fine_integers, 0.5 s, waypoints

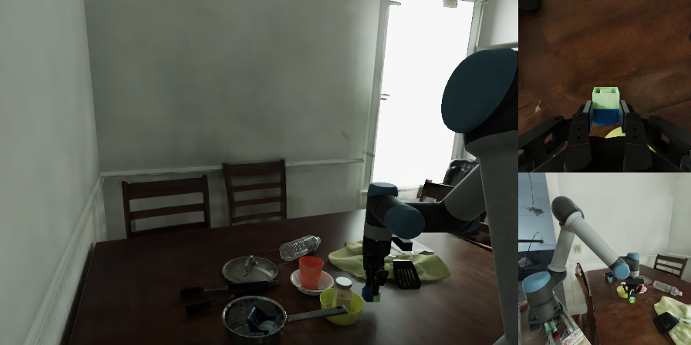R 460 -311 70, 0 0 -100, -65 76 0, 29. Camera 196 566 593, 60 -77 -22, -78 -62 2
46018,-31134,6953,10877,-29443,-18,2938

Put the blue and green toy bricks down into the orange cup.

46107,-31218,9654,10896,-29435,-4,8
